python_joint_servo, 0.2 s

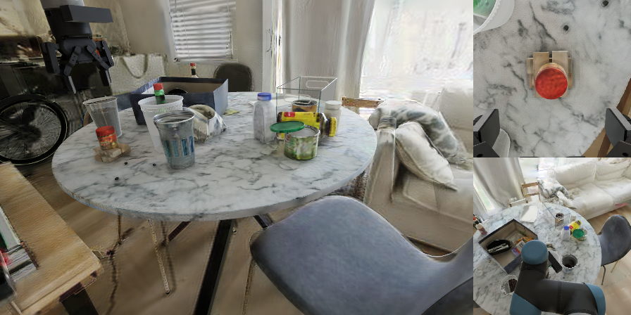R joints -206 -113 135 -112 -90 48, 327 -14 188, 0 0 -100, -97 -26 0, 85. Camera 105 -648 273, 68 57 -46, 62 -78 -5
arm.servo_j([-3.604, -1.965, 2.351, -1.950, -1.571, 0.844])
arm.gripper.move(0.085)

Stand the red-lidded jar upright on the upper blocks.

arm.servo_j([-3.602, -1.968, 2.343, -1.940, -1.572, 0.845])
